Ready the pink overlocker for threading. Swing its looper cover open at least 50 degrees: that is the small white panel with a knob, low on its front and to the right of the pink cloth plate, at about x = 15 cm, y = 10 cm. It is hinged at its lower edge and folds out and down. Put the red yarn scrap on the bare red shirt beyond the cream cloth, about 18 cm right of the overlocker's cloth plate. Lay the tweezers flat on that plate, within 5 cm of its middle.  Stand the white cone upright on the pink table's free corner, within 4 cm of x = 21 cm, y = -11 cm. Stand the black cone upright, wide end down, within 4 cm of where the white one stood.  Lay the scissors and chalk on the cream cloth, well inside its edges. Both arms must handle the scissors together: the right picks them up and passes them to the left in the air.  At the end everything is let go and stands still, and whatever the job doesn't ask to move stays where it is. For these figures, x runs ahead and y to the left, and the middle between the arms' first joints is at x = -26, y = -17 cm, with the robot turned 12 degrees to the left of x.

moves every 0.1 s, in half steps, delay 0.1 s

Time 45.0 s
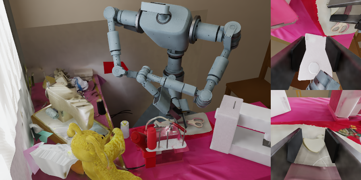C535 R572780550516544412402500482045e475724628 L564746540570570486519500598039e592704529

hold
R500500500502498499514
R500500500500498500514
R499500498500500500507
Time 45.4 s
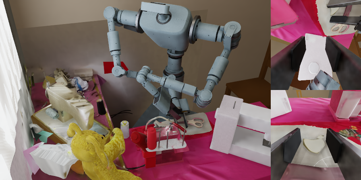C535 R573779550517544412402501481059e475724627 L564746540570570486519500598039e592704529

hold
hold
hold
R496476518
R492452536
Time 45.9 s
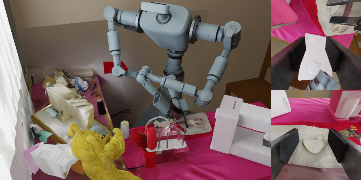C535 R572777552517544412402501481059e474725628 L564746540570570486519500598039e592704529

R494448544e480524531
R492452548e481532544
R494478531
R499498507
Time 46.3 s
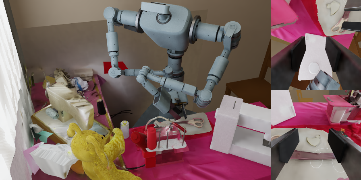C535 R571768560517544412402501481059e470728632 L564746540570570486519500598039e592704529

hold
hold
hold
hold
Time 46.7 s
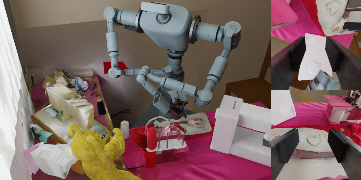C535 R571768560517544412402501481059e470728632 L564746540570570486519500598039e592704529

hold
hold
hold
hold
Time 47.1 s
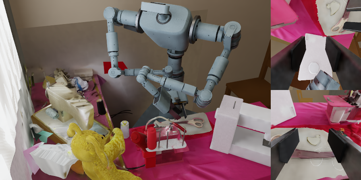C535 R571768560517544412402501481059e470728632 L564746540570570486519500598039e592704529

hold
hold
hold
hold
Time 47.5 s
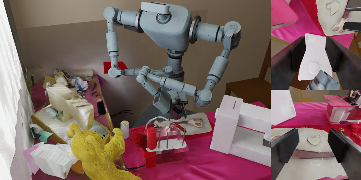C535 R571768560517544412402501481059e470728632 L564746540570570486519500598039e592704529

done
